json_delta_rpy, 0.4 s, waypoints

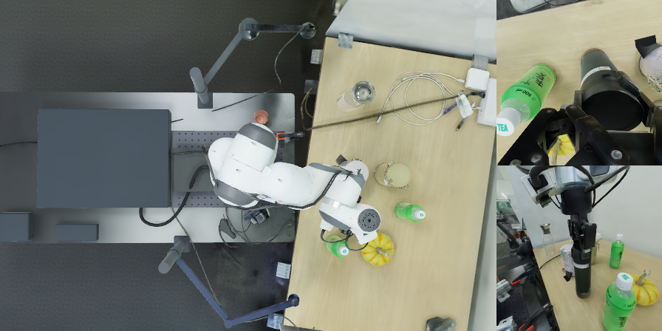R 337 -161 220, 1 -2 -100, 34 94 -1, 63. Camera -67 -12 2013, 3 1 -100, 100 0 3

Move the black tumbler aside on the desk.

{"arm": {"position": {"x": 4.2, "y": -2.5, "z": -11.8}, "rotation": {"roll": -0.4, "pitch": -0.4, "yaw": 0.0}, "grip": 0.26}}
